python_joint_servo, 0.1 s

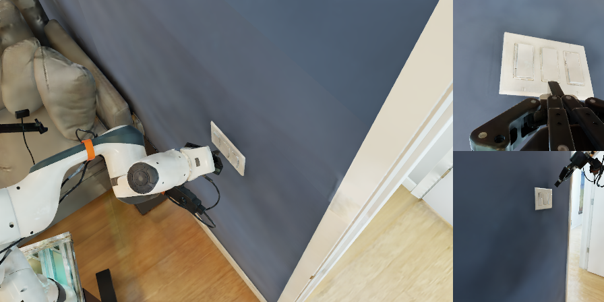R joints 19 -14 -11 -123 29 148 -44, 628 113 470, 61 38 -70, -52 85 1, 0. Camera 449 -453 1515, 18 47 -87, 94 -35 0
arm.servo_j([0.330, -0.246, -0.200, -2.140, 0.514, 2.582, -0.772])
arm.gripper.move(0.000)

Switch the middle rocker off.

arm.servo_j([0.362, -0.191, -0.196, -2.183, 0.574, 2.679, -0.819])
